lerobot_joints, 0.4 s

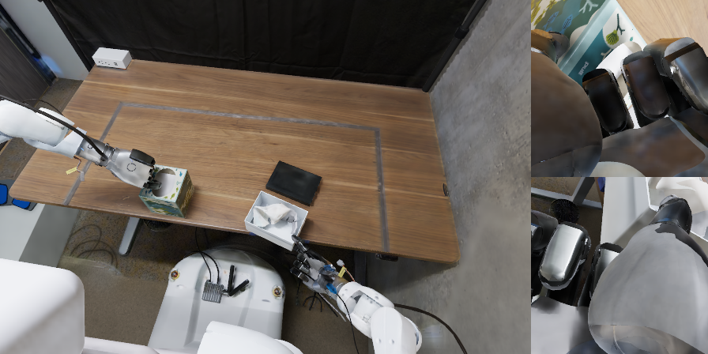R joints -103 -30 32 -121 81 -57 -13, 295 -253 47, 54 84 0, 0 0 100, 70, tips -27 -129 243, -28 -216 242, -3 -143 149, 20 -139 146, 38 -146 136. L joints 25 77 40 -118 81 -58 22, 396 195 115, 31 1 -95, 1 -100 0, 13, tips -17 150 236, -19 171 236, -4 148 150, 15 150 144, 34 154 132. Camera 31 -214 876, 50 8 -87, 16 -99 0
{"right_j1.pos": -103.4, "right_j2.pos": -30.0, "right_j3.pos": 32.4, "right_j4.pos": -121.2, "right_j5.pos": 80.9, "right_j6.pos": -57.2, "right_j7.pos": -13.2, "right_grip.pos": 74, "right_thumb_x.pos": -27.5, "right_thumb_y.pos": -129.3, "right_thumb_z.pos": 242.6, "right_index_x.pos": -27.8, "right_index_y.pos": -216.0, "right_index_z.pos": 241.7, "right_middle_x.pos": -3.0, "right_middle_y.pos": -143.1, "right_middle_z.pos": 148.9, "right_ring_x.pos": 20.3, "right_ring_y.pos": -139.5, "right_ring_z.pos": 146.1, "right_little_x.pos": 37.8, "right_little_y.pos": -145.6, "right_little_z.pos": 136.4, "left_j1.pos": 24.8, "left_j2.pos": 77.2, "left_j3.pos": 40.2, "left_j4.pos": -117.6, "left_j5.pos": 81.3, "left_j6.pos": -58.4, "left_j7.pos": 21.5, "left_grip.pos": 14, "left_thumb_x.pos": -17.3, "left_thumb_y.pos": 149.5, "left_thumb_z.pos": 236.2, "left_index_x.pos": -18.9, "left_index_y.pos": 170.5, "left_index_z.pos": 236.3, "left_middle_x.pos": -4.4, "left_middle_y.pos": 148.3, "left_middle_z.pos": 149.6, "left_ring_x.pos": 14.9, "left_ring_y.pos": 149.9, "left_ring_z.pos": 143.9, "left_little_x.pos": 33.6, "left_little_y.pos": 153.8, "left_little_z.pos": 132.3}

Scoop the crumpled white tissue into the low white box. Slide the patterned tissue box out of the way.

{"right_j1.pos": -103.3, "right_j2.pos": -29.8, "right_j3.pos": 32.3, "right_j4.pos": -121.3, "right_j5.pos": 81.1, "right_j6.pos": -57.1, "right_j7.pos": -13.6, "right_grip.pos": 98, "right_thumb_x.pos": -27.5, "right_thumb_y.pos": -129.2, "right_thumb_z.pos": 242.6, "right_index_x.pos": -27.8, "right_index_y.pos": -215.7, "right_index_z.pos": 241.7, "right_middle_x.pos": -3.0, "right_middle_y.pos": -143.1, "right_middle_z.pos": 148.9, "right_ring_x.pos": 20.3, "right_ring_y.pos": -139.5, "right_ring_z.pos": 146.1, "right_little_x.pos": 37.8, "right_little_y.pos": -145.6, "right_little_z.pos": 136.4, "left_j1.pos": 25.2, "left_j2.pos": 77.3, "left_j3.pos": 39.9, "left_j4.pos": -117.4, "left_j5.pos": 81.8, "left_j6.pos": -58.1, "left_j7.pos": 22.3, "left_grip.pos": 52, "left_thumb_x.pos": -18.9, "left_thumb_y.pos": 145.9, "left_thumb_z.pos": 238.0, "left_index_x.pos": -19.8, "left_index_y.pos": 174.4, "left_index_z.pos": 238.0, "left_middle_x.pos": -4.4, "left_middle_y.pos": 148.3, "left_middle_z.pos": 149.6, "left_ring_x.pos": 14.9, "left_ring_y.pos": 149.9, "left_ring_z.pos": 143.9, "left_little_x.pos": 33.6, "left_little_y.pos": 153.8, "left_little_z.pos": 132.3}
